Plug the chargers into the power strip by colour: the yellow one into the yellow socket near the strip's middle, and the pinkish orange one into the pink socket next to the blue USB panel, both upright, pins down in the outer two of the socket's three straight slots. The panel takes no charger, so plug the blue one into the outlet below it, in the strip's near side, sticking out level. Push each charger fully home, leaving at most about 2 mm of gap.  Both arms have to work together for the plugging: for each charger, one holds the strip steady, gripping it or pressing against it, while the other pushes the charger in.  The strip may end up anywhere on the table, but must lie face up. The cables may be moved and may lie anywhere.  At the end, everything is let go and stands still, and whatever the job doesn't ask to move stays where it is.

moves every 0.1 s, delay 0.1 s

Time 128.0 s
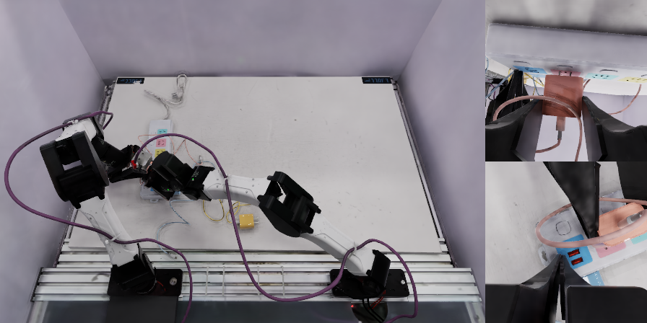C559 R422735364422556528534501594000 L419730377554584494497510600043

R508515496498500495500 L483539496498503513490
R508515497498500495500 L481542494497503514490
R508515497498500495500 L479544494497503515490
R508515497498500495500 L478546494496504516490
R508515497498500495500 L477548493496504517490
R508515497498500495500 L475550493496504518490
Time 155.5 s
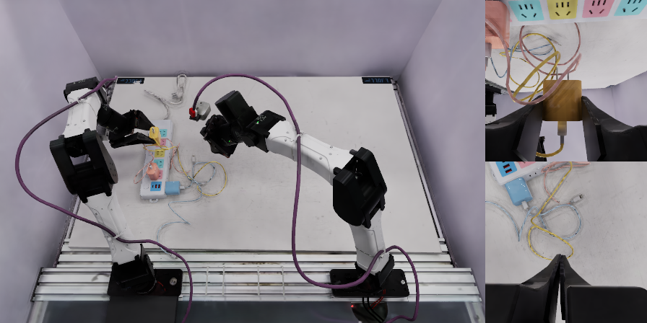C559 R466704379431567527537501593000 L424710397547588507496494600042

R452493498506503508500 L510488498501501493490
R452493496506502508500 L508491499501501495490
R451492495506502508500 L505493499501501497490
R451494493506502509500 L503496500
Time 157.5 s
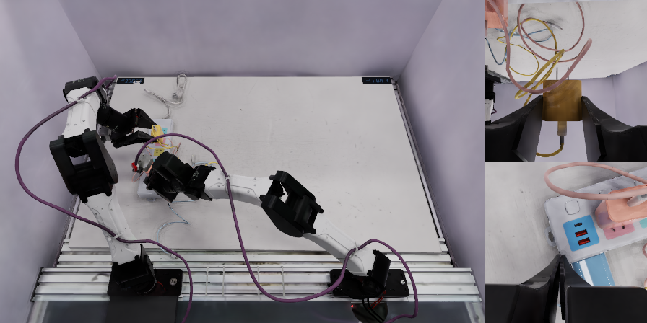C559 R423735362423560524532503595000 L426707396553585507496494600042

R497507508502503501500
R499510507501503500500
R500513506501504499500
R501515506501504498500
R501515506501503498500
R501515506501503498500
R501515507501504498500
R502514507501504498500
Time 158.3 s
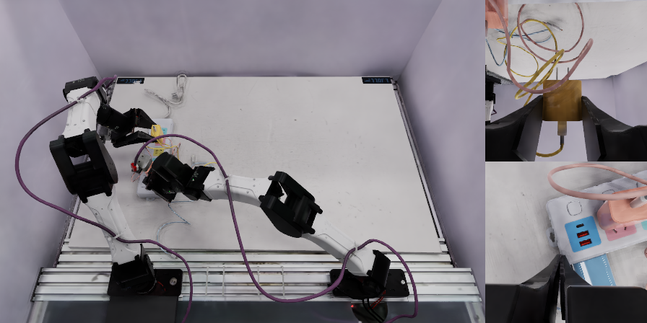C559 R423735361423559524532503595000 L426708396552585507496494600042

R502514508501504498500
R502514508501504498500
R502514508501504498500
R503514507501504498500
R503514507501503498500
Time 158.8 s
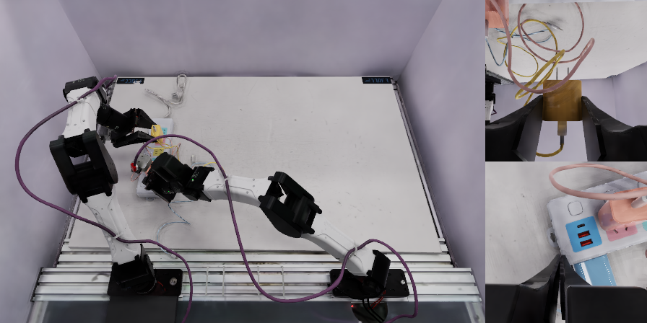C559 R422735361423559524532502595000 L426708396552585507496494600042

R504513506500503498500
R505513506500503497500
R505513504500502497500
R505513503500502497500
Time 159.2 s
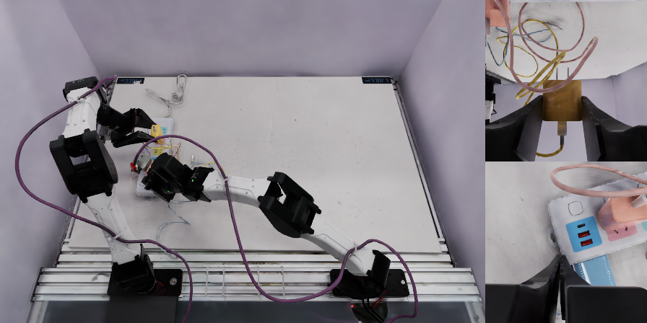C559 R422735362422558525533502595000 L426708396552585507496494600042

R506513503500502496500
R506513503499502496500
R502503500500501498500 L499511500495504499490
R499492497500499501500 L497522500490509497490
R500486496501501501500 L495533500491508497490
R501481499501504501500 L494548496490507497490
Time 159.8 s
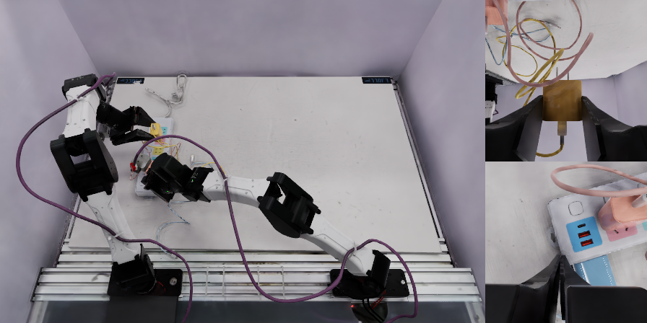C559 R421735362422558526533502594000 L425708399552585506500493600042

R495481511501503501500 L494550490490504497490
R491481521501503501500 L492542494494503498490
R489480522 L491534498496501499490
R494486516 L490531501496501499490
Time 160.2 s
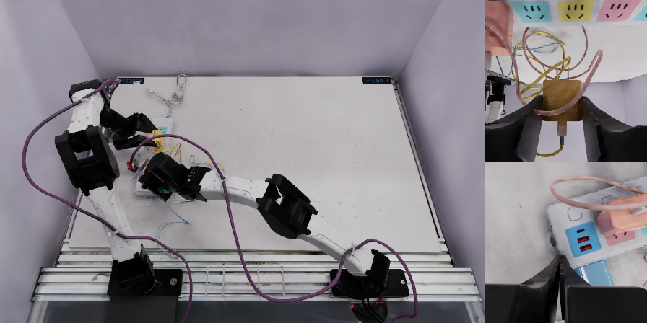C559 R418735364423558528535501594000 L424717397554584500504498600042

R502489511 L490528504495501499490
R503493508 L490527507495501498490
R503497508 L489524511496501498490
R503500508 L490519509495500498490
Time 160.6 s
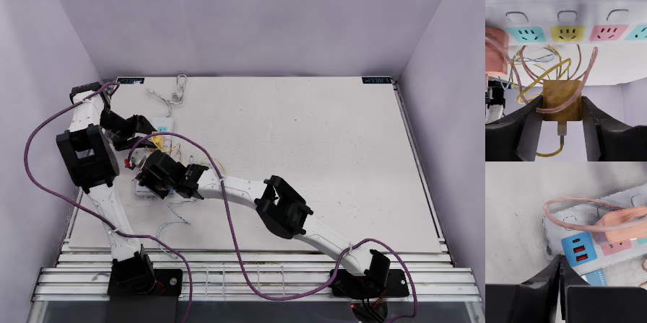C559 R418735365423558528535501594000 L422721401553585500504497600042

R503502508 L492515507495500498490
R503503507 L495514502494500498490
R505505507 L496514499494500498490
R507508506499500499500 L497514497493500498490
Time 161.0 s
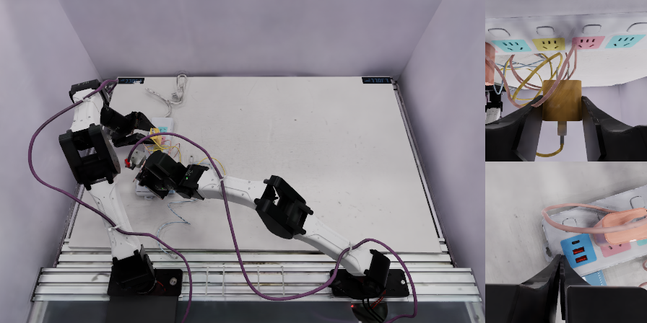C559 R417735365422556528535501594000 L420722404553585501504496600042

R509511505499500497500 L497514498493500498490
R511514503498500495500 L497515499494500498490
R511514503498500495500 L497515497493500498490
R511514503498500495500 L498515495493500497490
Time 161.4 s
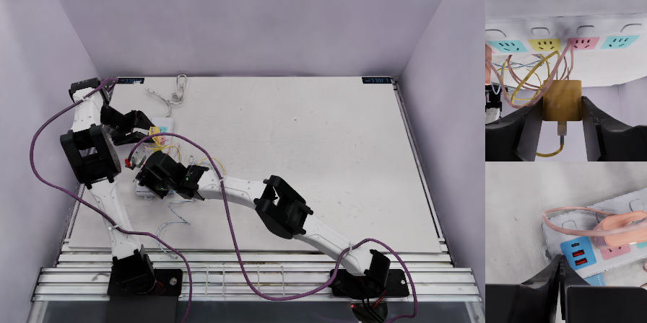C559 R417735365422555529535501594000 L420722405553585501504496600042

R511514503498500495500 L498514495493500498490
R511514503498500495500 L498514494494500498490
R511514503498500495500 L498514494494500498490
R511514503498500495500 L498514494494500498490
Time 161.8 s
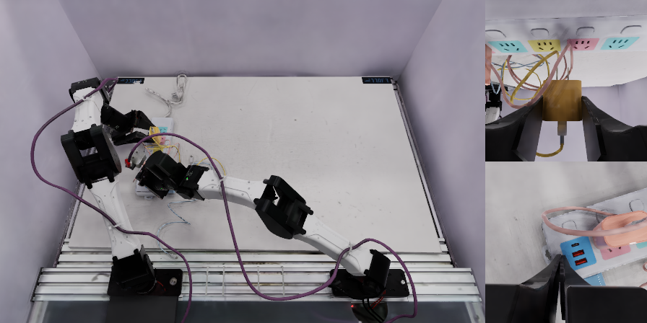C559 R417735365422555528535501594000 L420722405553585500504497600042

R511514503498500495500 L499513495495500498490
R511514503498501495500 L499510496496500498490
R511514503498501495500 L499503498
R511514503498501495500
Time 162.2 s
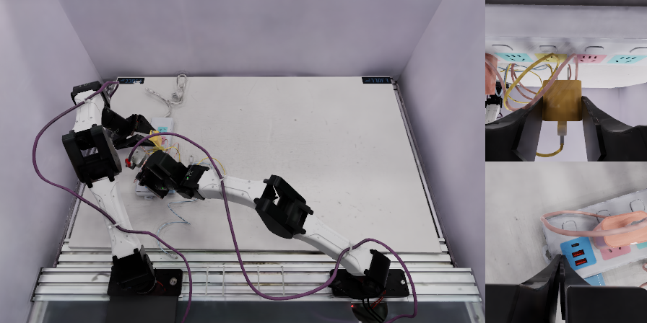C559 R417735365421555528535502594000 L419726404555584496504502600042

R511514503498501495500 L500498500
R511514503498501495500 L501498501
R511514503498501495500
R511514503498501495500
R511514503498501495500
R511514503498501495500
R511514503499501495500
R511514503499501495500 L499500503502500500490
R511514503499501495500 L497500506503499500490
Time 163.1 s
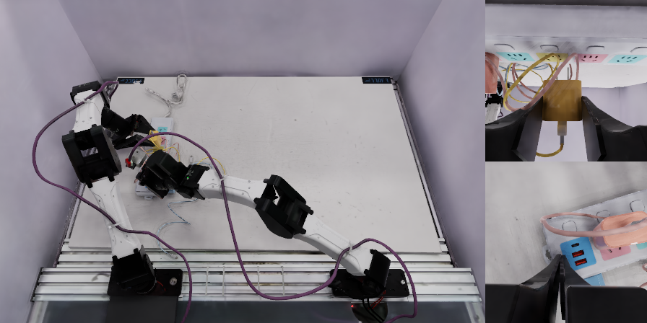C559 R417735366421555528534502594000 L419725404555584496504502600042

R511514502498501494500 L496504507503499500490
R512514502498501494500 L496507507503500500490
R512514502498501494500 L496508501
R512514502498501494500 L497508495
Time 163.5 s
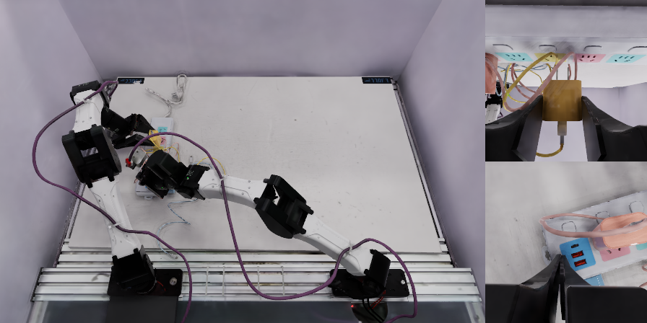C559 R417735366421554528534502594000 L418726405555584497504501600042

R512514502498501494500 L497506487
R512514502498501494500 L498502482
R512514502498501494500 L497497481504500502490
R512514502498501494500 L496498482504501504490
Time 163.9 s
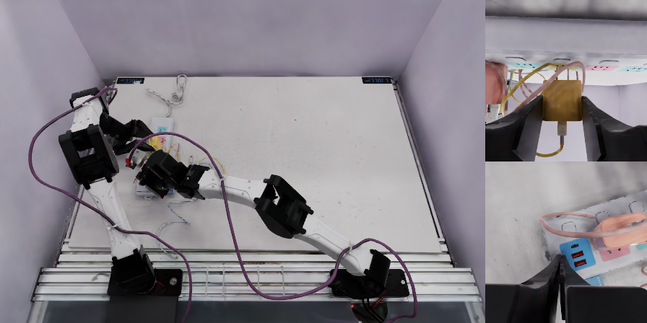C559 R417735366421554528534502594000 L419728399558581496503503600042

R512514502498501494500 L495498484504501504490
R512514502498501494500 L495498486504501504490
R512514502498501494500 L496497496504501504490
R512514502498501494500 L497497504504502504490
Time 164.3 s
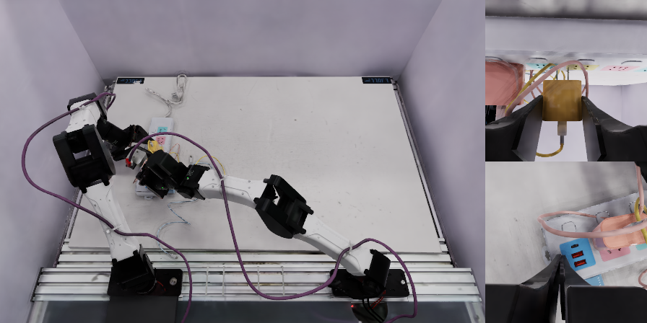C559 R417735366421554528534502594000 L418728395558582497503502600042

R512514502498501494500 L498496509504502504490
R512514502498501494500 L498496512504502503490
R512514502498501494500 L499499511502501502490
R512514502498501494500 L499503508
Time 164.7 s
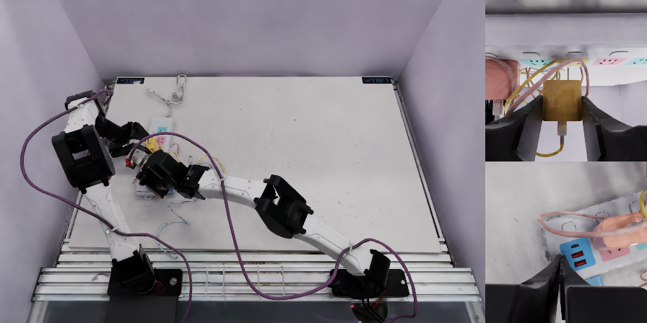C559 R417735366421554528534502594000 L417726399555583501503497600042

R512514502498501494500 L501505506
R512514502498501494500 L502503507
R512514502498501494500 L502502505
R512514502498501494500 L503501502
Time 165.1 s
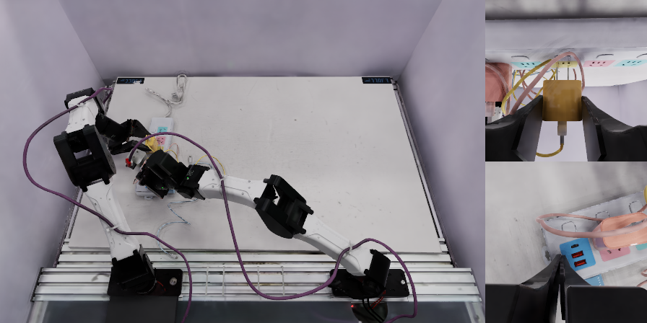C559 R417735366421554528534502594000 L416727402555583501503497600042

R512514502498501494500 L504502499
R512514502498501494500 L504502499
R512514501498501494500 L504502499
R512514502498501494500 L504502500
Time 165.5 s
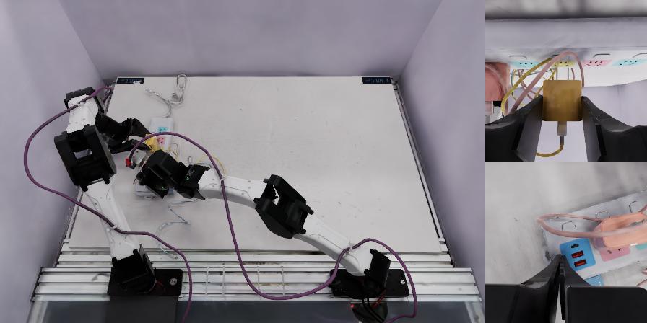C559 R417735366421554528534502594000 L416727401556583500503498600042

R512514502498501494500 L504502500
R512514502498501494500 L502502500
R512514502498501494500 L501502500
R512514502498501494500
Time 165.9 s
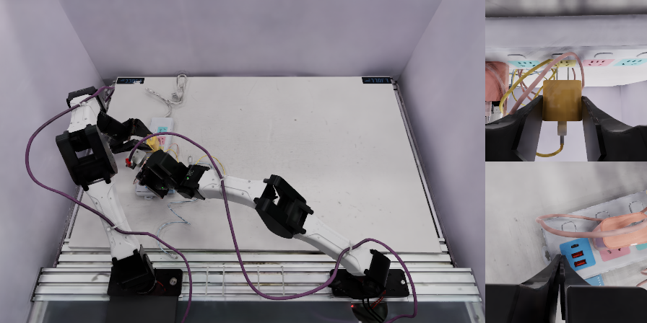C559 R417735366421554528534502594000 L417727401555583499504498600042

R512514501498501494500
R512514502498501494500
R512514502498501494500 L498502500499500501490
R512514501498501494500 L497503500498500502490
R512514502498501494500 L498502500
R512514502498501494500
R512514502498501494500
